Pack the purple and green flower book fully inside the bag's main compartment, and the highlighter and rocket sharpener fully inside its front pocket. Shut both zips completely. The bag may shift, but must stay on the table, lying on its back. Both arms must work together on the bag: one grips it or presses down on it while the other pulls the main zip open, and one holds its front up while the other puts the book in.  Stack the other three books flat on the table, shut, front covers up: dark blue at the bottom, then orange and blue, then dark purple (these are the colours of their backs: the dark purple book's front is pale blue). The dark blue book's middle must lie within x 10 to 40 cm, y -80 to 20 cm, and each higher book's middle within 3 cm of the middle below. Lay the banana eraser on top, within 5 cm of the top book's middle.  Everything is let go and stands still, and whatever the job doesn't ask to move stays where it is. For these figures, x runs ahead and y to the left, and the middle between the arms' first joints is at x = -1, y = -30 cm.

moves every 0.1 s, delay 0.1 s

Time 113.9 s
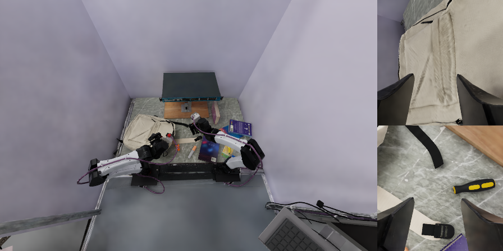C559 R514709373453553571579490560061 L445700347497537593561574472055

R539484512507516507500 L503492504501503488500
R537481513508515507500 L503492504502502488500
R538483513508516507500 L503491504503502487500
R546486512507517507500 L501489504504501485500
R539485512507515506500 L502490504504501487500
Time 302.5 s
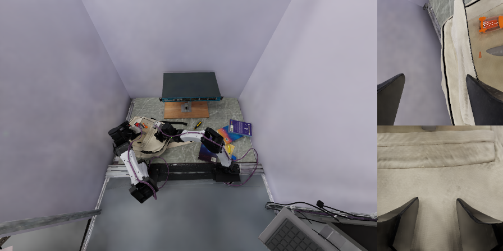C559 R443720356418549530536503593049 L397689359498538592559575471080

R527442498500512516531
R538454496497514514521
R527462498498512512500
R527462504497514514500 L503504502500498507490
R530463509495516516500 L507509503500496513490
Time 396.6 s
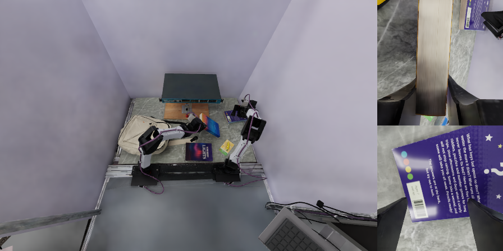C559 R613727418484575564598521499079 L537710375551554567561422516026

R502500548501493489500 L505449470510518505490
R499501538501495491500 L507451472509516503490
R497504535499494491500 L506451472509516503490
R498504536499494491500 L506450472510517503490
R501502546500493490500 L505448471511518504490
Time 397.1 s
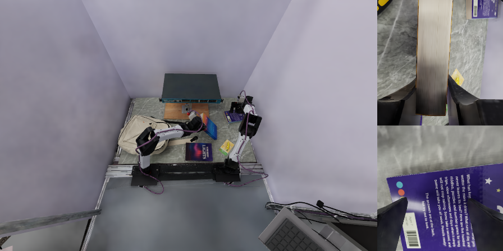C559 R613730432485576563599513508079 L535707371550558564573431505026

R499502535500495492500 L505450473509516501490
R496511528498495492500 L504449471511517503490
R495518525497495493500 L503448470512519505490
R498513524499496493500 L505449472511518502490
R497523515499498495500 L503448470513520504490
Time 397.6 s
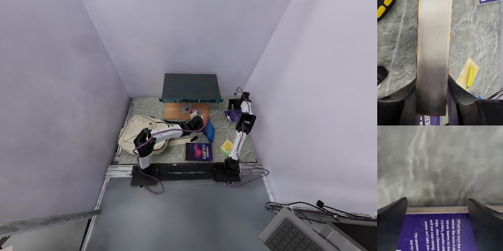C559 R614735446487577562599504516079 L532703367549562561582444490026

R496530503498499497500 L502448469515521505490
R498519503 L500447467517524506490
R498513504 L499448465518526507490
R498512489497504499500 L498449465519527508490
R498512475495507499500 L498451466519527508490
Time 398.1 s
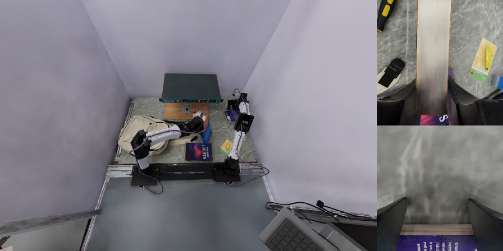C559 R614740449488577563598501518079 L529699360550564558587461468026

R499513463492510500500 L498452467519527508490
R500511455489512501500 L498453468519527508490
R502511451488513501500 L497453469519526508490
R503511449488514501500 L497453470520526508490
R503511445488513502500 L497454470520525507490
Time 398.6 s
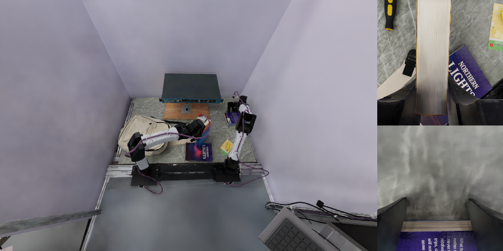C559 R613740440492577563599499514079 L525696351551568553579487440026

R505510444489512502500 L497454472521525505490
R507509442490511502500 L497456474522524504490
R508508442490511502500 L497458475523524503490
R508508442490511502500 L499461477525523502490
R507507444491510501500 L499464478526522501490
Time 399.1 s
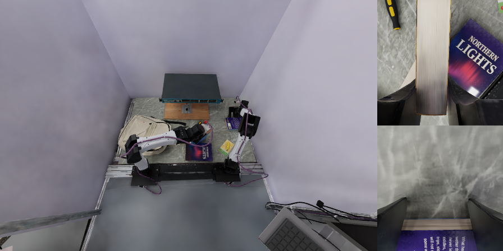C559 R614740423496580560600500507079 L521695343551571549559513420026

R505507457492509501500 L501465480526521499490
R503507470493507502500 L503466482526521498490
R502506482494506502500 L504467483527521497490
R501506485494506502500 L506467484527521496490
R502496486494506501500 L507466484527521495490
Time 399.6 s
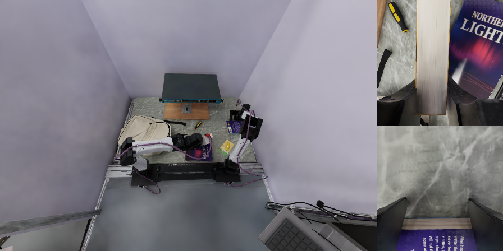C559 R615740414498581558600500504079 L517697335552569550531539414026

R502486488494506501500 L508465485527520494490
R501476490494505502500 L510465486528520493490
R501466494496505502500 L511466487528519493490
R502467499498504501500 L512468488529518492490
R503469503502503499500 L512470489529517492490
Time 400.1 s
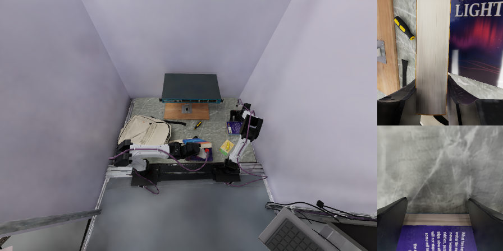C559 R615739411498586552600502501079 L514701329555566551500561421026

R504471506504503498500 L512473490530516491490
R505473508505503498500 L513476490530515491490
R505473509505503498500 L513479491530514491490
R505473509505502498500 L514482490530514491490
R505475510506502497500 L514484490529514491490
